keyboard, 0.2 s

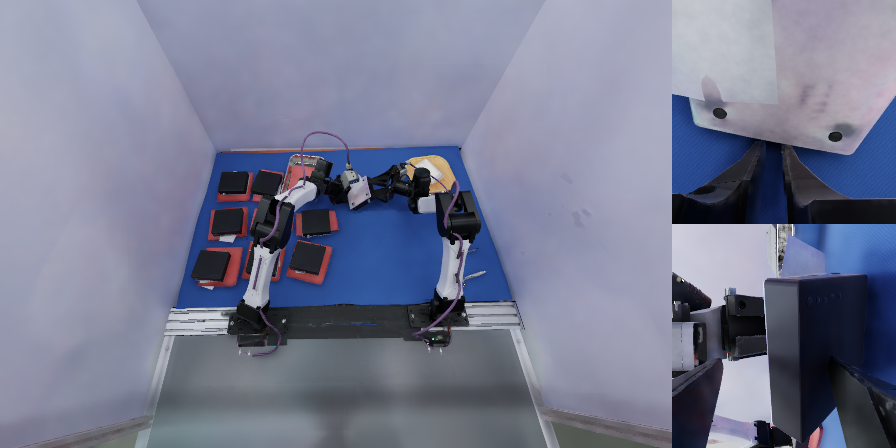R 138 852 629, -89 13 45, 13 99 -2, 73. L 40 925 620, 75 62 24, 33 -3 -94, 12. Camera 955, 0 88 47, 100 0 0

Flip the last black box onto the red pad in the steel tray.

R> a3 r1 s2 L> r1
